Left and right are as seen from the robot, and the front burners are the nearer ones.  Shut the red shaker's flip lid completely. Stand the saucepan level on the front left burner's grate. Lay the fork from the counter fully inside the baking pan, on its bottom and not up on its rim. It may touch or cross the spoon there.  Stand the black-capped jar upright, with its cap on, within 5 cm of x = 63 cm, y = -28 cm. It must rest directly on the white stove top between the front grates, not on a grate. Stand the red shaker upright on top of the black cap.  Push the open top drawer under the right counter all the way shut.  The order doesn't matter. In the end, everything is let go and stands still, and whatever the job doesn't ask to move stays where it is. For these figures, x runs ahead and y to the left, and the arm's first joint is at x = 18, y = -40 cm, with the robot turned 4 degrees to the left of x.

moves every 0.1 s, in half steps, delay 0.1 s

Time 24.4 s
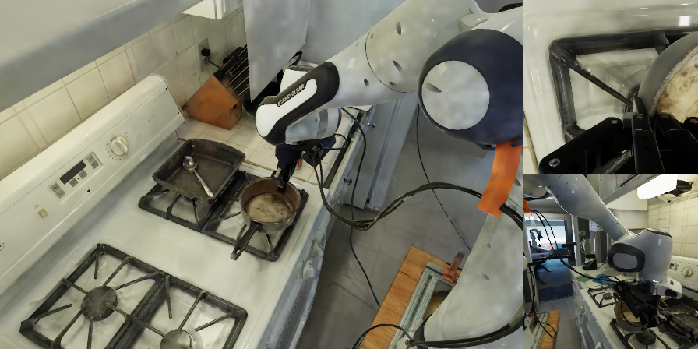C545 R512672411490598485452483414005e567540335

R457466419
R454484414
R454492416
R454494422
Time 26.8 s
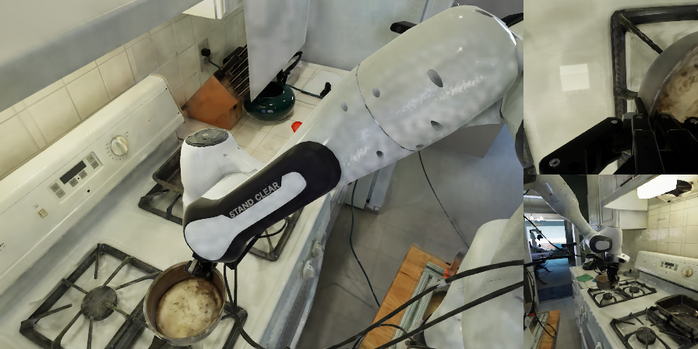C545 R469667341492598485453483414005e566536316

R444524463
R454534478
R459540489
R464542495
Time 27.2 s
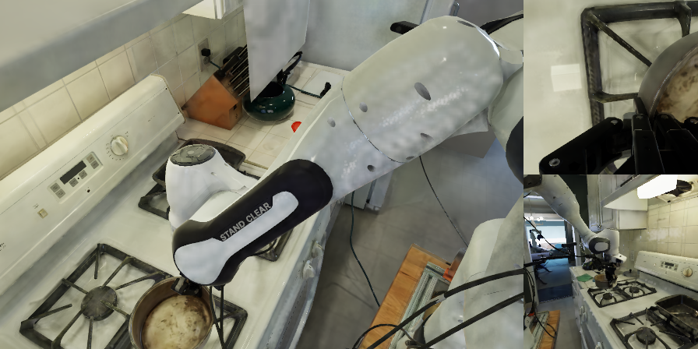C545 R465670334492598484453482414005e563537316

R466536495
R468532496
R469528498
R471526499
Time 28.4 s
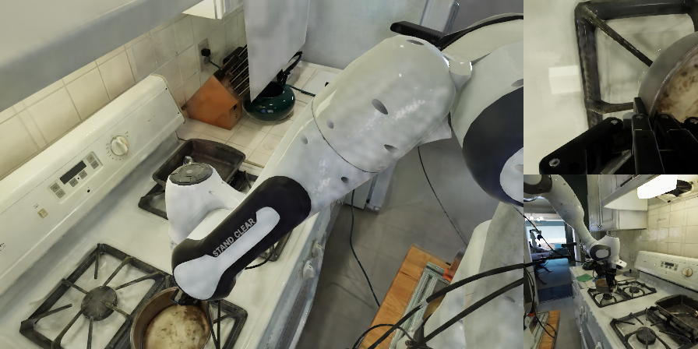C545 R463678333492598484452482414005e556539318

R475506500
R477508500
R485508502
R493506504
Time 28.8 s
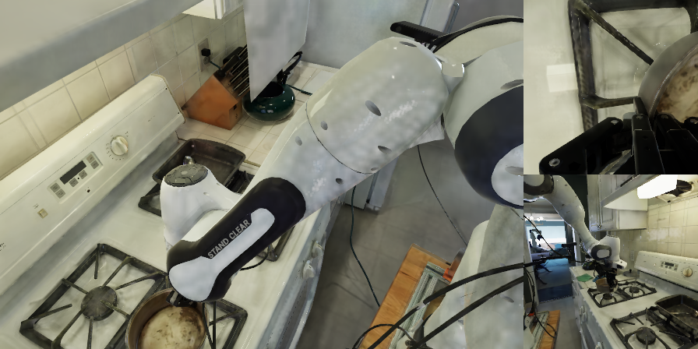C545 R461679332492598484453482414005e555540319

R498502506
R503498505
R503496503
R504496499
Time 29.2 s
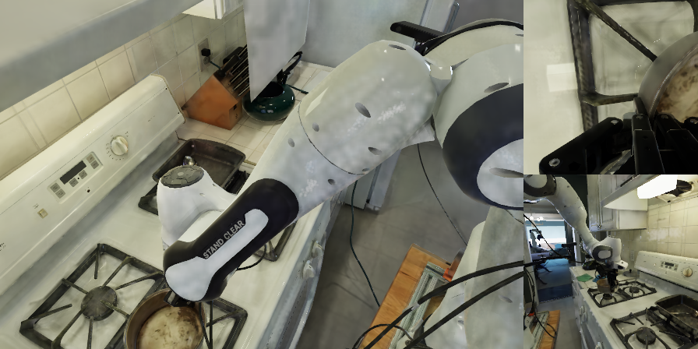C545 R460680333492598484453482414005e553541319

R504496499
R504496499
R504496499
R504496499
R504496499
R504496499
R504496499
R504496499
R504502499
R504510499
R506516500
R504520499
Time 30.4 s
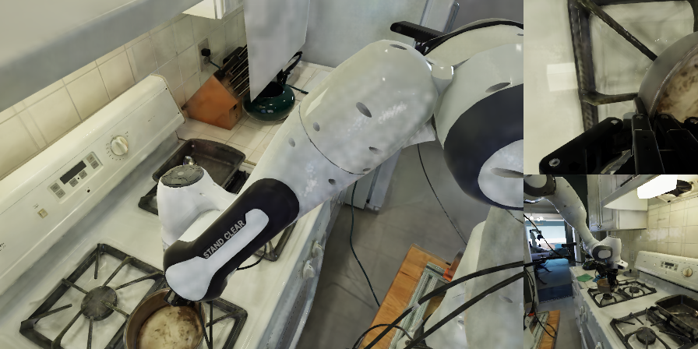C545 R460680333492598484453483414005e553541319

R502518501
R498516499
R496514501501500502535
R496514501501500502535
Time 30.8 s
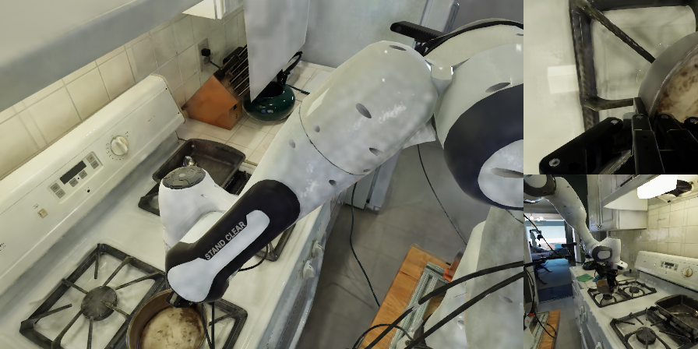C545 R461680333493598484453483414005e553541319

R496514501499500502534
R498516499500500500525
R500516500500500500516
R500516500500500500508
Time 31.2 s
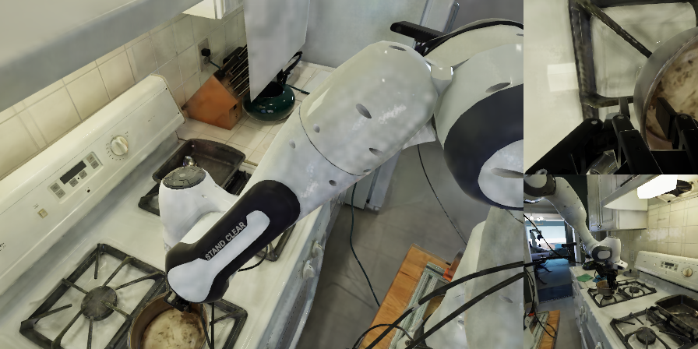C545 R460680333492598485453483414036e553541319

R500514500
R498510499
R498504499
hold
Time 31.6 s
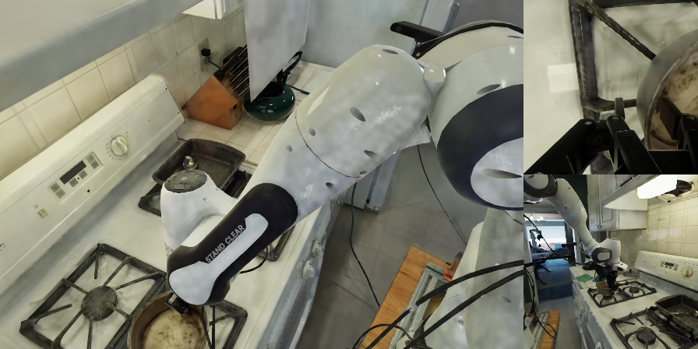C545 R461682333492599485452483414040e552541320

hold
R498496499
R498496499
R499472504
R502448507
R507422512
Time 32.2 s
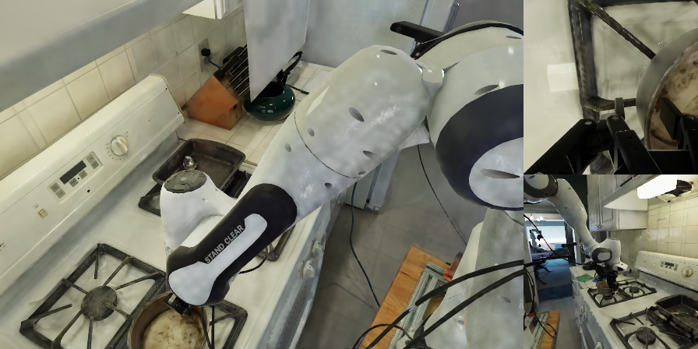C545 R460682333491598485453483414040e553541319

R517402515
R529396530499504496500
R538398543499506496500
R548418560502512494500
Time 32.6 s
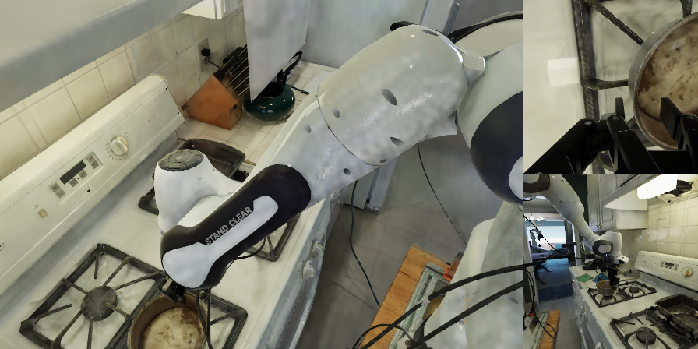C545 R459670335490598485452482414040e559538317

R556434572502516494500
R560450578502520494500
R564460581502522492500
R566464579504524493500
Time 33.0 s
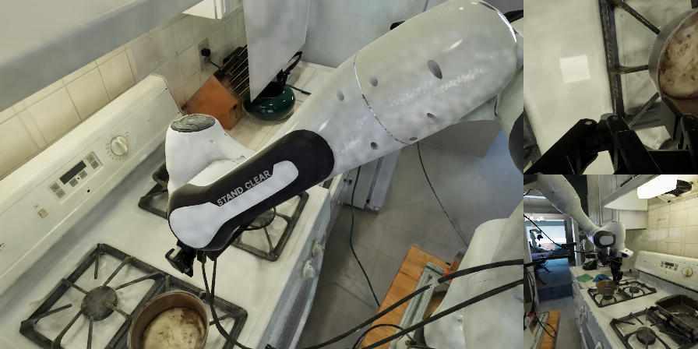C545 R464660348489599487445483418040e566536316

R567466577504524493500
R567466575502524492500
R567466575502524492500
R567466575502524494500
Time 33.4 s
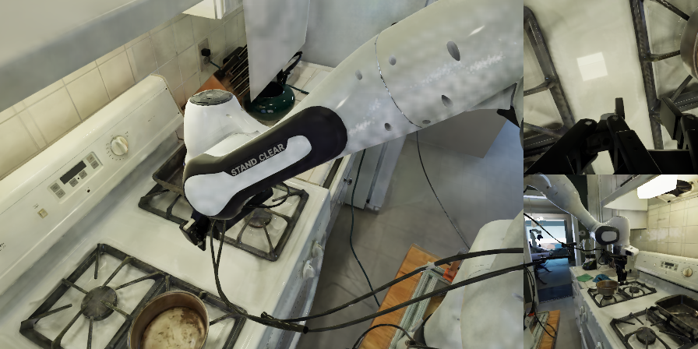C545 R470657359490599489437485424040e570535317

R565468577502524494500
R563470576502524492460
R563472576502522492460
R560472578502522492463
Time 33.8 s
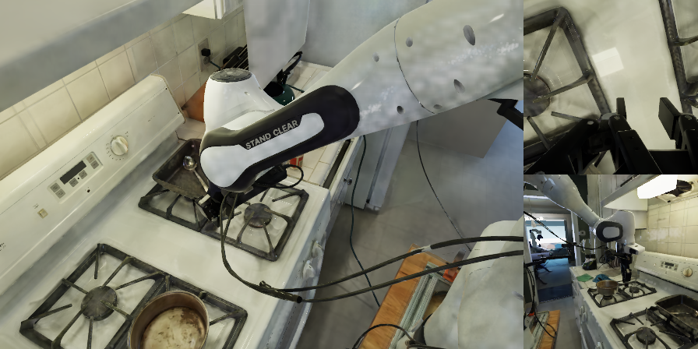C545 R477653372489599492429487431033e573534317

R558474579500522494472
R557476581500522494481
R557478581500522492490
R557482581500522492500
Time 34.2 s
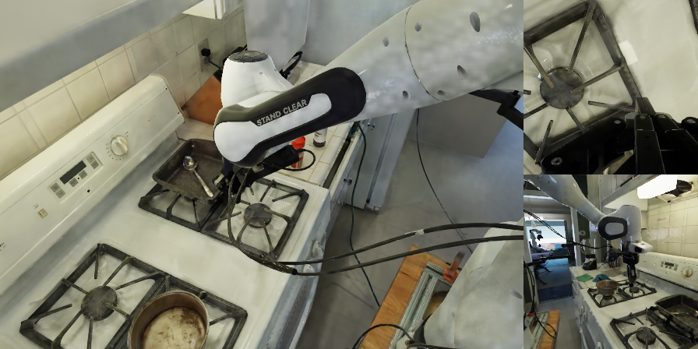C545 R485650384490599494422488439000e575534319

R553486582500522492500
R552492584500522492500
R550496585498522491500
R550498585498522491500
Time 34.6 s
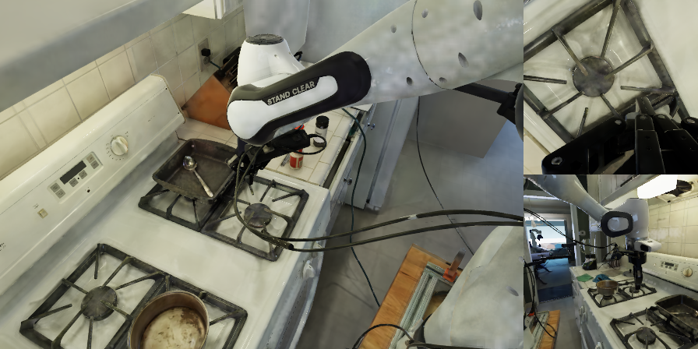C545 R492648397490599497416490447000e575534320

R550498587498522491500
R549498589498522491500
R549498589498522491500
R547498589498522491500
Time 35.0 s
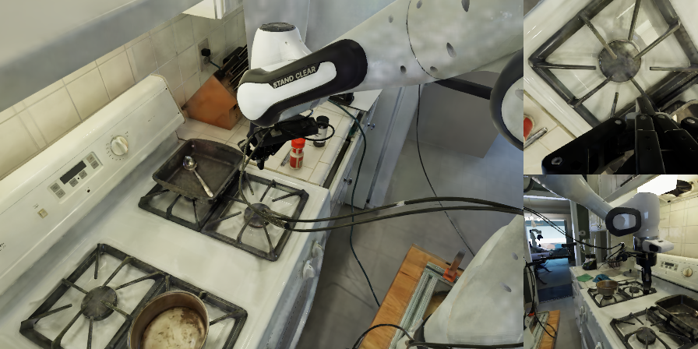C545 R499647410491600498411491456000e574535324

R547498589496522491500
R548498587496522491500
R549498589496522491500
R549498589496522491500
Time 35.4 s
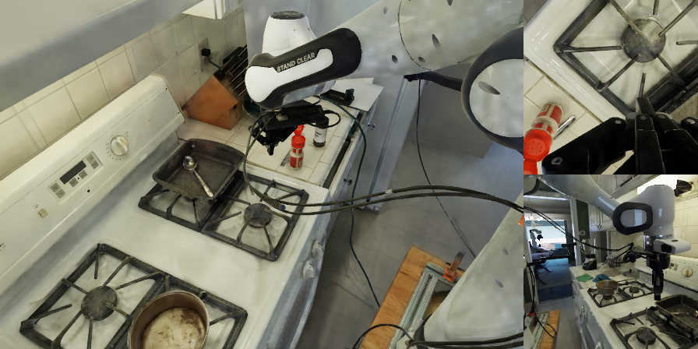C545 R505647423493600499406493465000e572537329

R549498589496522491500
R547498589496522491500
R547500591498522491500
R547500591496522493500
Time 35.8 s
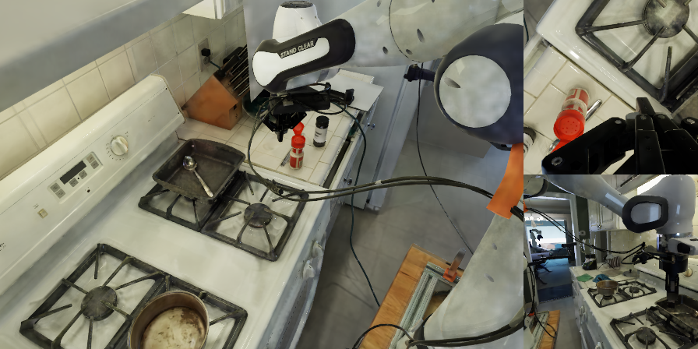C545 R513646437495600501403495476000e569540336

R547500591496522493500
R547498591496524493500
R542498585495522495500
R529500561495518495500
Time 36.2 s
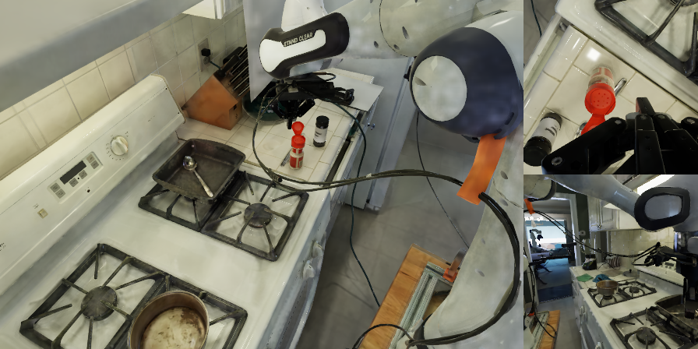C545 R520645450498600502401498486000e567543342

R523502554495516497500
R518502548494514498500
R519500544494514498500
R520500540494514498500
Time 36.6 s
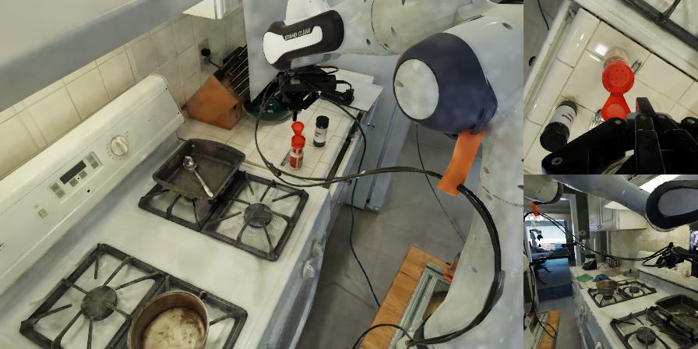C545 R523645457499600503400499491000e565546346

R518500534494512498500
R513502528494510500500
R510502523494510500500
R509502519494508500500
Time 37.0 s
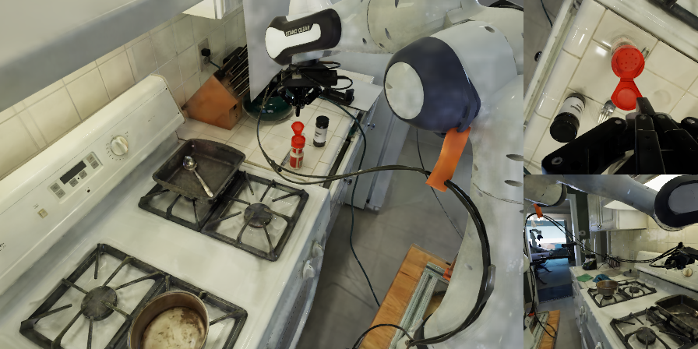C545 R526645462500600503400500495000e564548350

R510502517494508500500
R510500517494508500500
R511500515494508500500
R508502510494508500500
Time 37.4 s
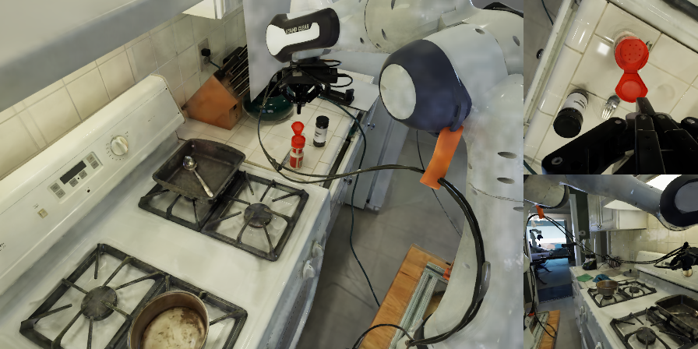C545 R527644465500600503400500497000e563550352

R505502503494506500500
R504502501494506500500
R502502499494504500500
R502502499494504500500
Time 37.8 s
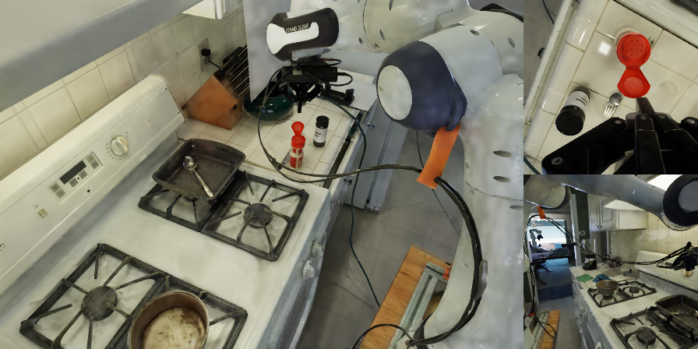C545 R528644466501600502400501498000e563551353

R504502499496504501500
hold
hold
hold
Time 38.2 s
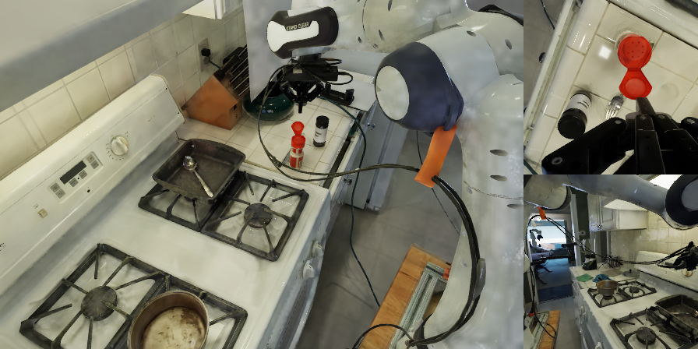C545 R528645466500600500400500500000e563552354

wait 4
R496506515
R496514532500498500500
R494520548500496500500
R495526561
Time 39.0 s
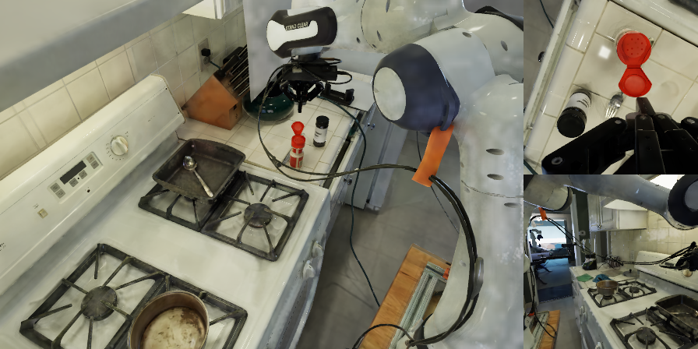C545 R528645468500600500400500500000e563553355

R495536559500492500500
R496542555500492500500
R496550538500492500500
R497554526499492502500
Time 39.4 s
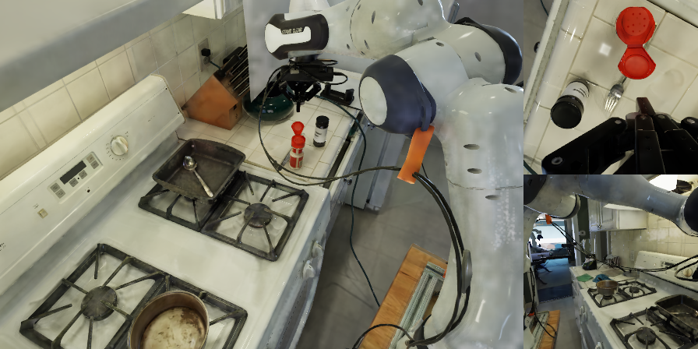C545 R528650475501600500400501501000e561559361

R496554514499492502500
R496552509501492502500
R496540499503492503500
R497530489503492503500
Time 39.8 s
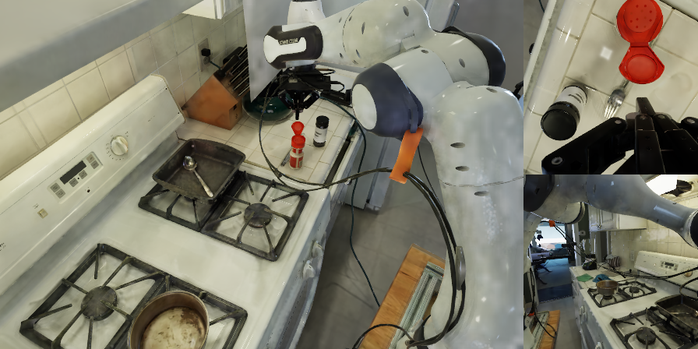C545 R527658476501600498400501501000e559563364

R500510477503492503500
R502494469503492503500
R503478466503492503500
R502466459505492503500
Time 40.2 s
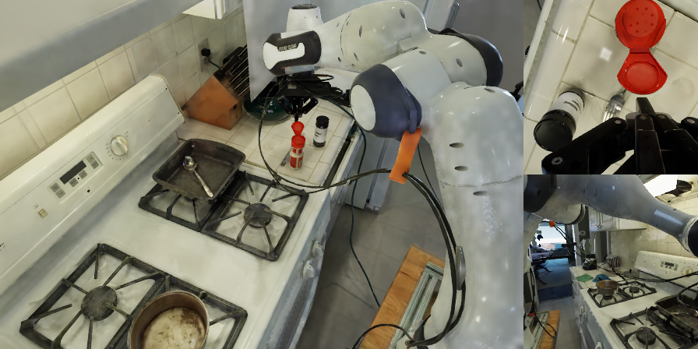C545 R527662474501600497400501501000e559563364

R503462455506492502500
R505466450504492501500
R508474446504494499500
R512482445504494499500
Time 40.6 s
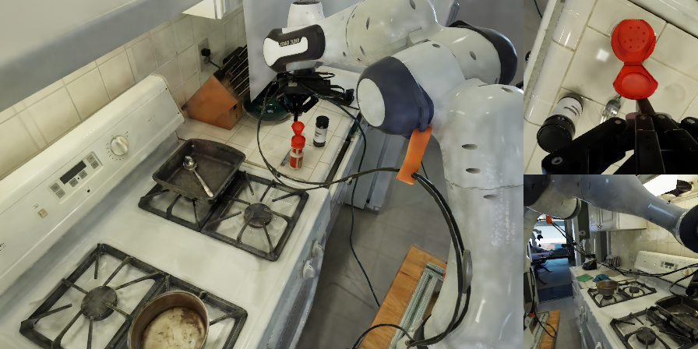C545 R526657470500600497400500500000e560559360

R515490444505494497500
R515496444505494497500
R514504446505496497500
R514508446507496498500
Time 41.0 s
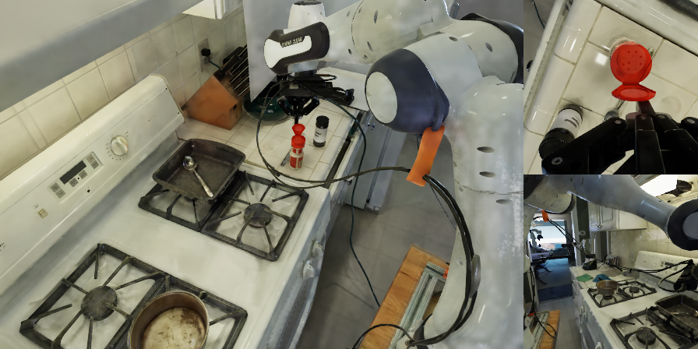C545 R526657463499600497400499499000e561554356

R515516450507498498500
R515520452507498498500
R514522460505498497500
R514522469505498497500
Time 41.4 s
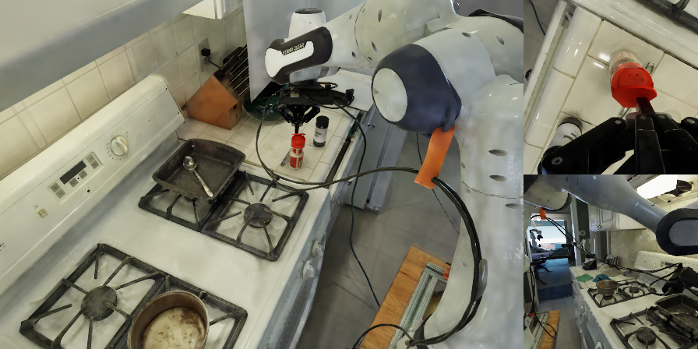C545 R526660459499600497400499498000e562552354

R512520478507498498500
R510518484507498498500
R510510486507498498500
R510508486505498497500
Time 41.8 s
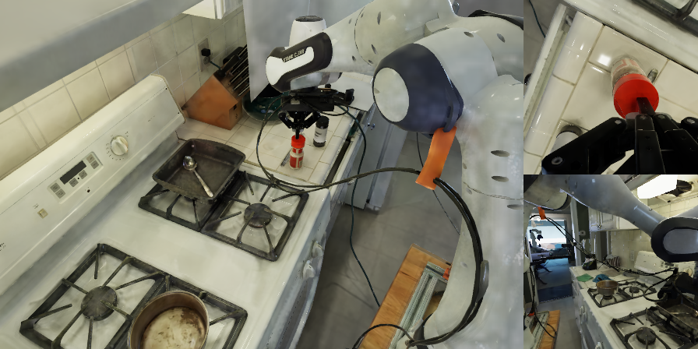C545 R527663458499600498400499498000e562551353

R510508486
R510508486
R510484486
R510462486
R519442497505492497540
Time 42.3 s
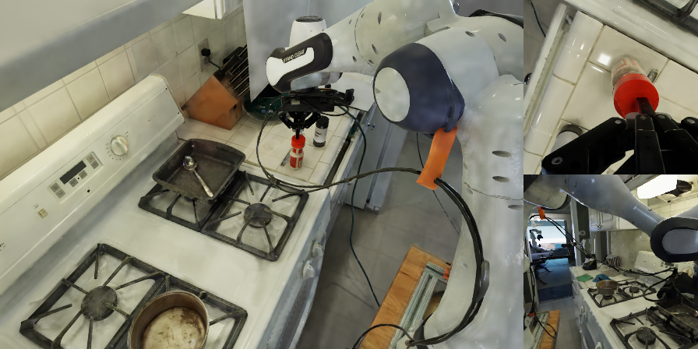C545 R527662458499600498400499498000e562551353

R529426510502488499540
R547438527501480498540
R560454547501472498540
R571474562499466498540
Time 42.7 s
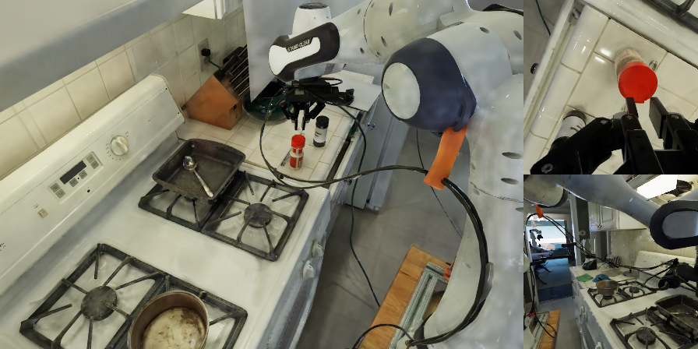C545 R530653461499600500400499493028e565549352

R573488569499464498540
R569498576499462498535
R559502575499464498526
R538504560499470498518
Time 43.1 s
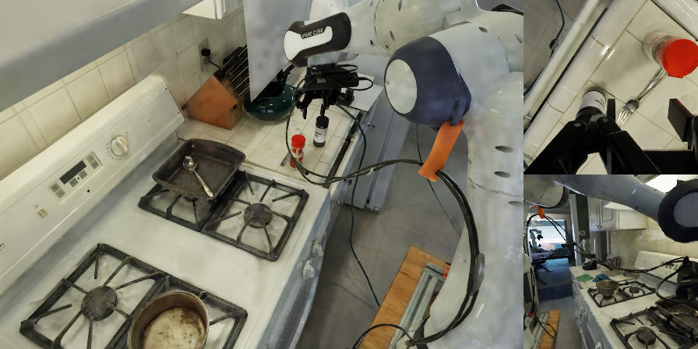C545 R540651469500600501402500480058e567551355

R528502553498474499509
R521500547498474501500
R521498545498476501500
R520498540498478501500
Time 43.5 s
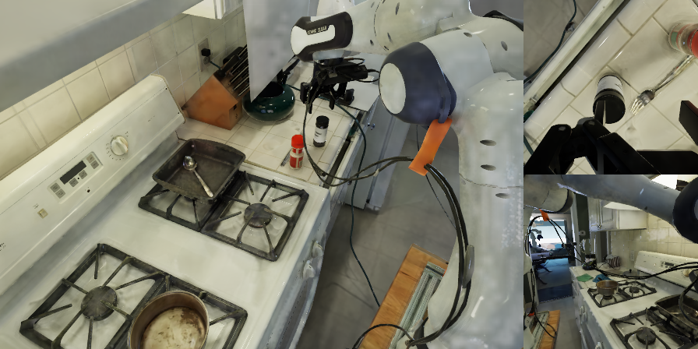C545 R546651476501600501405501470072e567555360

R518500536498482501500
R513500530497484503500
R510502525497484503500
R508500523497484503500
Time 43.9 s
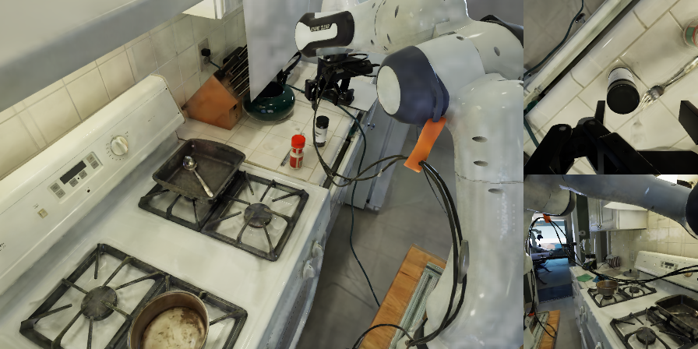C545 R549651480501600501407502464071e568558363

R508500523497486503500
R508500523497486503500
R505500520497488503500
R502500515499490502500
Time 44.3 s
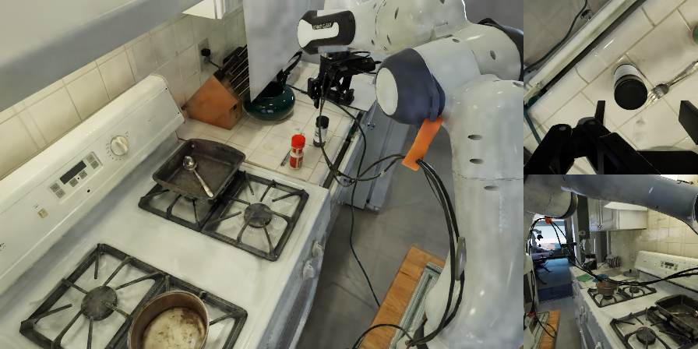C545 R551651483501600500408501461071e569560365

R497502510499490502500
R496500507499492502500
R497500505499492502500
R498500506499492502500
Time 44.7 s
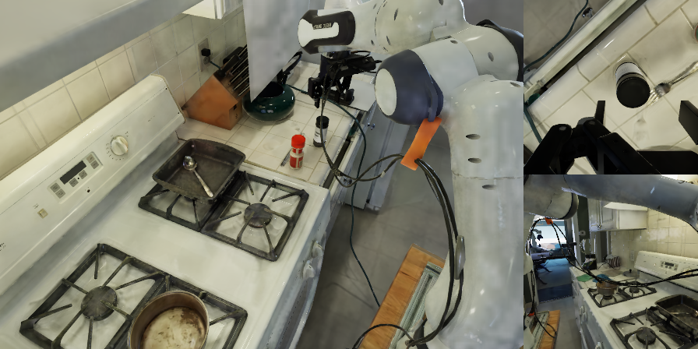C545 R551651483501600500409501460071e569560366

R499502504498494501500
hold
hold
hold
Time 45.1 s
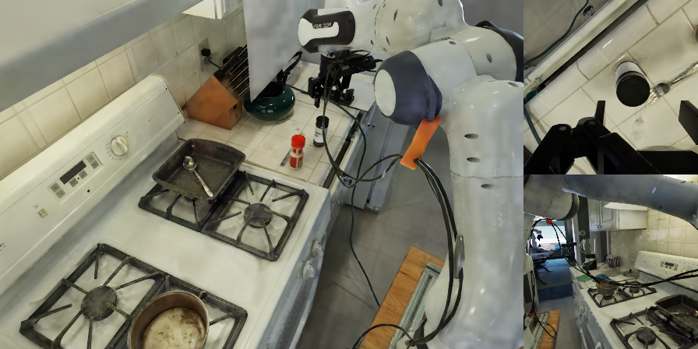C545 R551651484501600500410501457071e569561367

hold
hold
hold
hold
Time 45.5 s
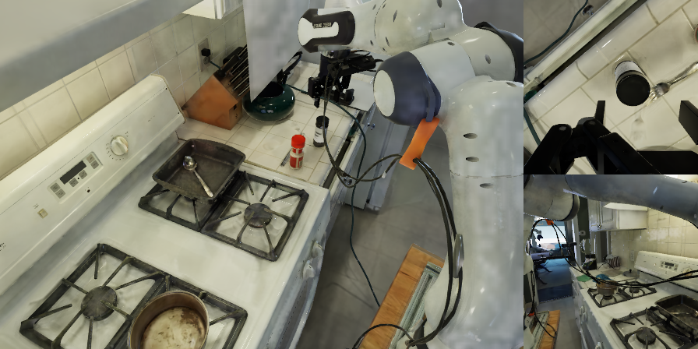C545 R551651484501600499410500457071e569562367

R499528504
R496558507
R496558509
R497562512
R498558514
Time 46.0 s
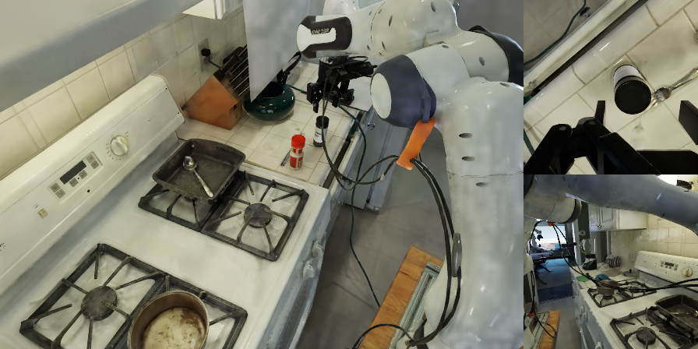C545 R551657484501600497410500457071e568564369

R499554512
R499552510
R500552508
R500554506
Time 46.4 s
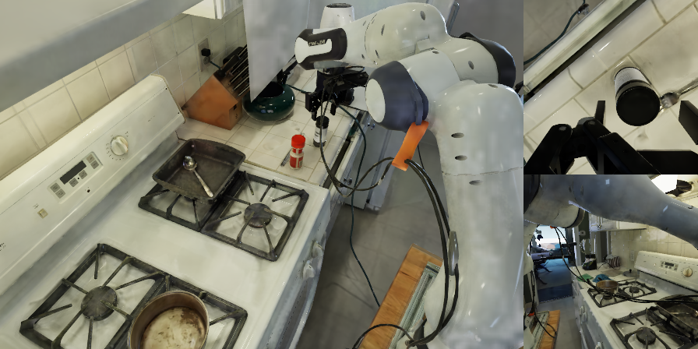C545 R550665485501600497410500457071e568567371

R499554504
R499554502
R500546500
R502536501
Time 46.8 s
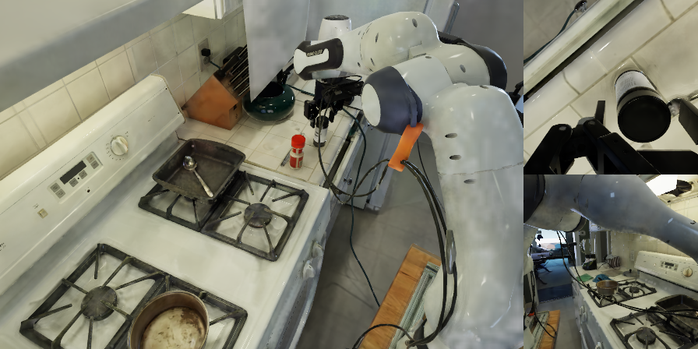C545 R550674485501600497410500457071e567570373

R502520501
R502510501
R500504500505498503460
R500502500505498503460
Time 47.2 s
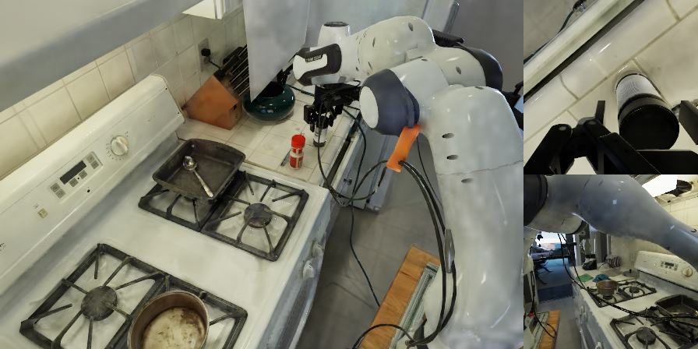C545 R550677485501600497410500457070e567571374

R500502500504500501460
R502502499504500501460
R501500496504500501460
R501500496502500501460
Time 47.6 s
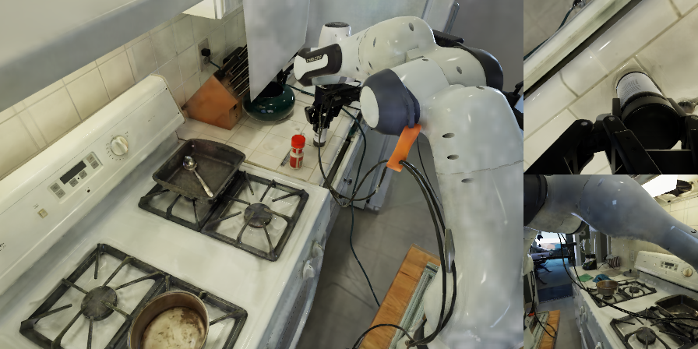C545 R550677486500600499410500457045e567571374

R502500494502500501460
R502500494500500500460
R502500494
R502500494
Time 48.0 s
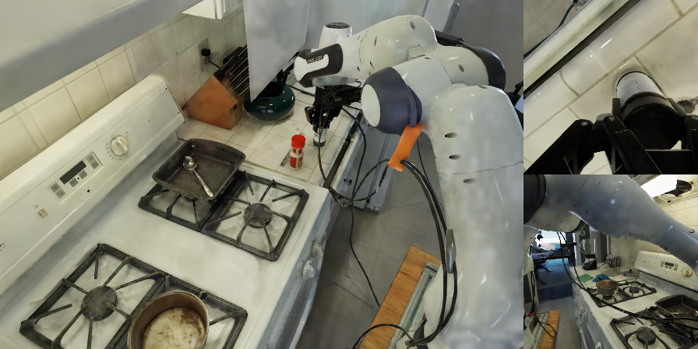C545 R550677486500600500410500457045e567570373

R502500494
R499500496
R499476496
R499450496
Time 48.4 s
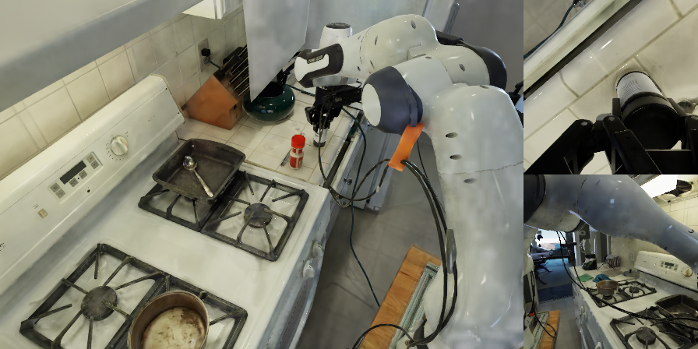C545 R550677486500600500410500457045e567569373

R497428481
R496408466
R495414441
R495430418
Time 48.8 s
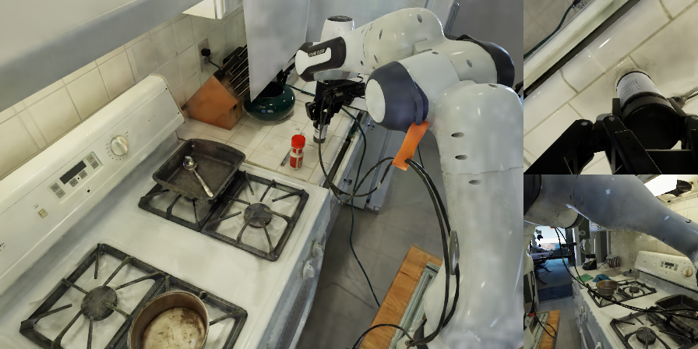C545 R549669483498600500410498457045e568565369

R497454400
R499470392
R500480397502502494490
R501482401503504495490
